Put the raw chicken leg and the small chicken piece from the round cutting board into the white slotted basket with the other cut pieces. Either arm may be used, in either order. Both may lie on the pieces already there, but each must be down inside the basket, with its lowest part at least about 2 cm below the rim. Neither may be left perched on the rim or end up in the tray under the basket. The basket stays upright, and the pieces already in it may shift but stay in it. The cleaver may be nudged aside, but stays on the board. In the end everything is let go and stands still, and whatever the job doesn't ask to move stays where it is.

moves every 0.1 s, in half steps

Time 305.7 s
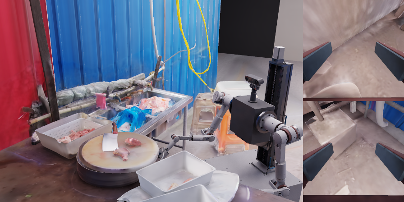C521 R499860809431568475467501594078e636817863 L581872626432569474465501594079e721819671 E500512

R517494493
R530480487503500499500 L499496497
R557472476501500496500 L499496496
R573464467501500496500 L501498498
R590464462504498495500
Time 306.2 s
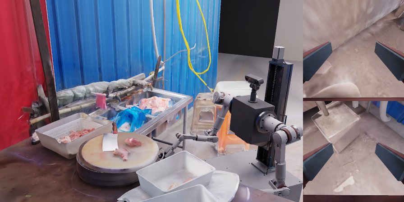C521 R514857804435572476467501594078e644818860 L581872626432569474465501594079e721819671 E500512

R598460459504498495500
R597450460503500492500
R593440461503500492500
R576418466502498494500
R566404470503498492500
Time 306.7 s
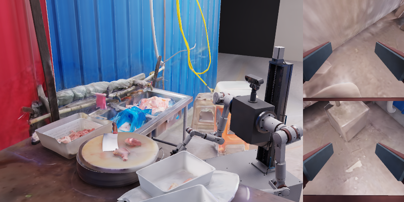C521 R540843795442579479466501594078e653818851 L581872626432569474465501594079e721819671 E500512

R541386481502500494500
R524376485502500494500
R509372493502500494500
R502368494501500496500
R499376496501500498500
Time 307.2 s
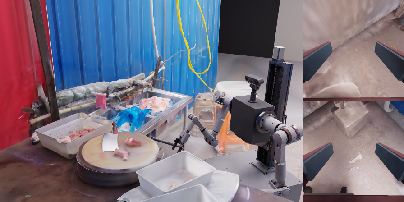C521 R548814792450584481467501594078e635814835 L581872626432569474465501594079e721819671 E500512

R498384495501500498500
R497404497503500499500
R497420497502500501500e417460477
R496444499e437470492
R493458502499500502500
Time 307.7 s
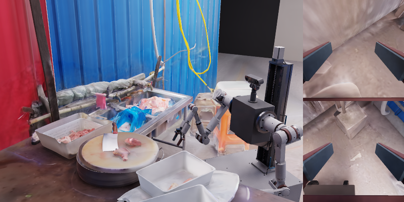C521 R548795792452586483467501594078e615805827 L581872626432569474465501594079e721819671 E500512

R495478502
R494488500
R496492501
R497492503
R497494503
R497496501
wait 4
L496496501e495500496
L482486502506500500500e485498484
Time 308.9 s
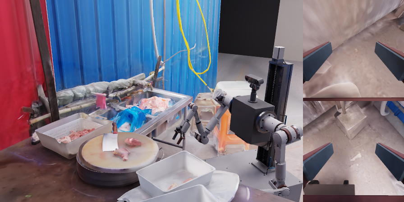C521 R548793792452586482467501594078e613804826 L581872626433570475465500594079e720818670 E500512

L466468505512498502500e469496468
L449448505516498504500e455492454
L440434513519500500500e442486441
L434418519522500499500e430480428
L431404526524504498500e423470419
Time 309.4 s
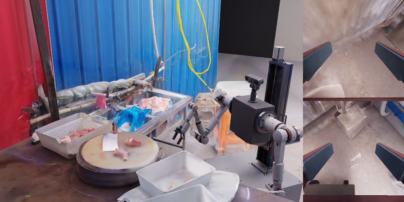C521 R548793792452586482467501594078e613804826 L568857631433574488464483592079e706814656 E500512

L438392531525506496500e417458413
L450382533524506492500e414446408
L467376539522510487500e414434403
L486372538517512483500e416422402
L509372533512512479500e424410405
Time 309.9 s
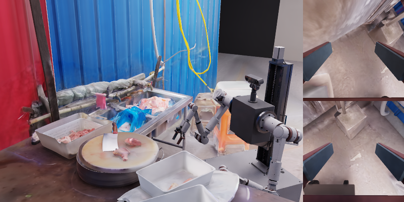C521 R548793792452586482467501594078e613804826 L561827642444583509467468589079e685798632 E500512

L531374526509512476500e431400407
L552378514503510474500e440392413
L570382502497510471500e451388419
L584388490494510470500e461386426
L592394480489508471500e473388433
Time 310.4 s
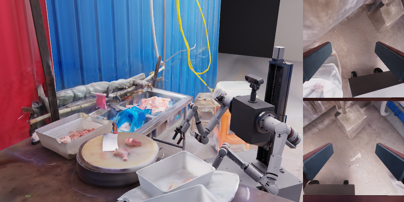C521 R548793792452586482467501594078e613804826 L579798644471595515468476591079e671771611 E500512

L596402471487504472500e483392441
L596412464486502474500e492400450
L590420462485502478500e500410460
L581430463485502482500e503424467
L567442469486502485500e504438476
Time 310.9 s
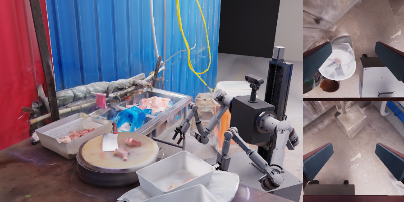C521 R548793792452586482467501594078e613804826 L603777636493600503467495594079e670749600 E500512

L547458476490500488500e504454484
L526476486494500494500e503474491
L511490493e504490495
L503498499
hold
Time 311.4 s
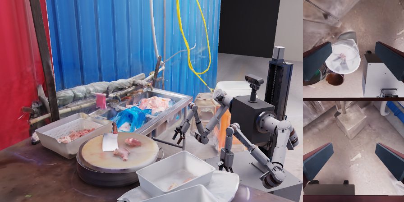C521 R548793792452586482467501594078e613803826 L609773633497600499467500594079e670742597 E500512

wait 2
R500486500e500486500 L500486500e500486500
R500472500e500472500 L500472500e500472500
R498466499e506464506 L499464497e502466501
R500464500e506460506 L500462500e502462501
R499464497e512458508 L498464499e503464503
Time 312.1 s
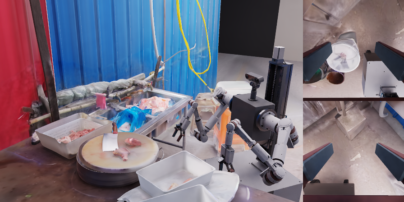C521 R548786792452586482467501594078e611798825 L609766633497600499467500594079e670736597 E500512

R500462500e514456509 L500462500e503462503
R502464501e510458508 L502464501e504464501
R502464501e505460504 L500464500e502464501
R498464499e510460508 L498464499e501466503
R500462500e510456508 L500462500e503464503
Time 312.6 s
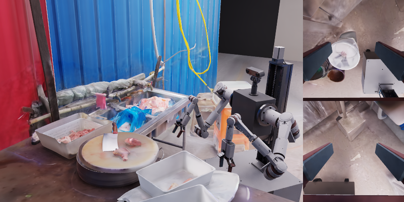C521 R548777792452586482467501594078e612789825 L609757633498600499466500594079e670727597 E500512

R500464500e507460505 L500464500e502464501
R500464500e502462501 L500464500e503464499
R501464498e507462505 L500464500e502464501
R500462500e507458505 L500464500e502464501
R498464499e514458509 L500466500e503466503
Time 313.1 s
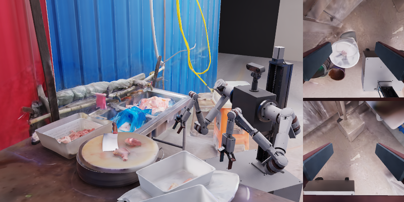C521 R548769792452586482467500594078e611780825 L609748633497600499467500594079e670718597 E500512

R500464500e513456511 L500462500e503462503
R502464501e510458508 L500462500e502462501
R502464501e505460504 L500464500e502464501
R499464497e510460508 L500466500e504466501
R500464500e510458508 L500464500e503464503
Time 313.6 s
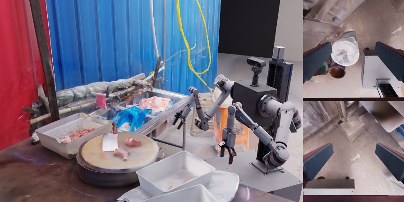C521 R548760792452586482467501594078e612771825 L609740633498600499467500594079e670709597 E500512

R500464500e507460505 L500464500e502464501
R498464499e510460508 L500464500e503464503
R500462500e512456508 L500462500e503462503
R502464501e509460505 L500464500e502464501
R502464501e504462501 L500464500e502464501
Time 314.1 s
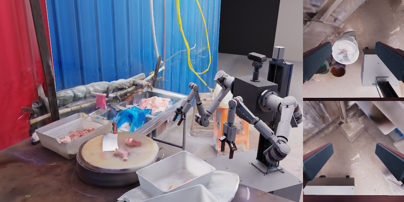C521 R548751792452586482467501594078e612762826 L609731633497600499467500594079e670701597 E500512

R498464499e509460505 L500464500e502466501
R500464500e508458507 L502462501e501464503
R502464501e505460504 L500464500e502464501
R498464499e510460508 L498464499e502464501
R500462500e510458508 L500462500e503462503
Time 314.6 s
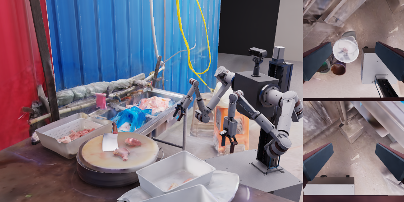C521 R548742792452586482467500594078e612754825 L609722633497600499467500594079e670692597 E500512

R502464501e507460505 L500464500e502464501
R498464499e512460508 L500464500e504464501
R500464500e512456508 L500462500e503462503
R500464500e508460507 L500464500e501464503
R500464500e503462503 L499464502e502464501
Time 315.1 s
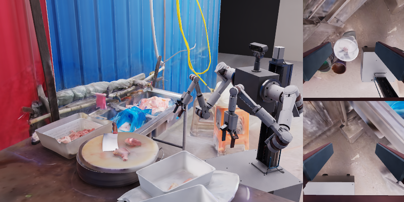C521 R548734792452586482467501594078e612745826 L609713633498600499467500594079e670683597 E500512

R498464499e509460505 L498464499e502464501
R502464501e511458506 L500462500e504464501
R502464501e505460504 L502464501e502464501
R498464499e508460507 L500464500e504466501
R500462500e510458508 L500464500e503464503
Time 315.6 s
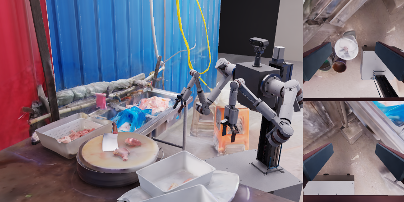C521 R548725792452586482467501594078e612736825 L609705633498600499467500594079e670674597 E500512

R502464501e507460505 L500464500e502464501
R499464497e512460508 L500464500e503466503
R500464500e512456508 L500462500e503462503
R500464500e508460507 L500464500e502464501
R502464501e503462503 L500464500e502464501
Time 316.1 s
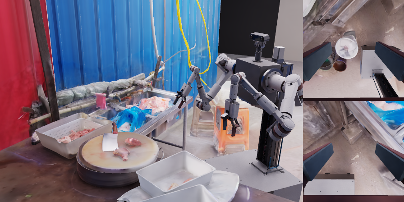C521 R548716792452586482467501594078e612727825 L609696633497600499467500594079e670666597 E500512

R500464500e508460507 L498464499e502464501
R500464500e508458507 L500462500e502462501
R500464500e505460504 L502464501e502464501
R499464497e511460506 L500464500e501466503
R500462500e510458508 L500462500e501464503
